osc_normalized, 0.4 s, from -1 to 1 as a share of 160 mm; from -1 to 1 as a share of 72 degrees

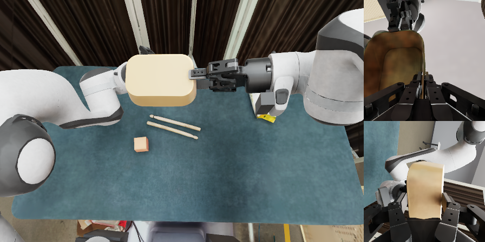R 494 -48 452, -3 97 -22, -20 21 96, 55. L 544 59 440, -21 -59 78, 94 9 33, 4. Camera 234 -35 860, 35 3 -94, 9 -100 0

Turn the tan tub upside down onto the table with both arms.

[0.010, -0.038, 0.044, -0.014, 0.122, 0.002, 0.65, -0.005, -0.035, -0.006, -0.010, 0.116, 0.004, 1.00]
